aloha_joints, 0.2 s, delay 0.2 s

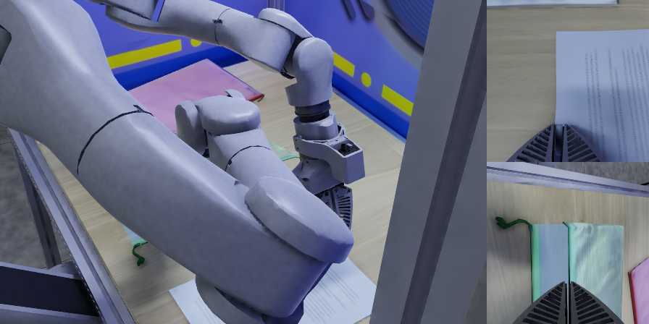R joints 9 -71 -97 -145 -39 12 42, 239 32 90, 0 59 -81, 0 81 59, 2. L joints -4 10 74 -84 -5 64 -50, 483 -142 21, 7 -34 -94, -100 -6 -5, 8. Camera -5 -750 788, 35 71 -61, 90 -44 0
[-0.071, 0.180, 1.285, -1.460, -0.094, 1.125, -0.864, 0.07, 0.154, -1.242, -1.685, -2.527, -0.673, 0.211, 0.739, 0.02]

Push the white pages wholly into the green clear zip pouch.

[-0.098, 0.170, 1.310, -1.455, -0.088, 1.155, -0.882, 0.00, 0.154, -1.242, -1.685, -2.527, -0.673, 0.211, 0.739, 0.00]
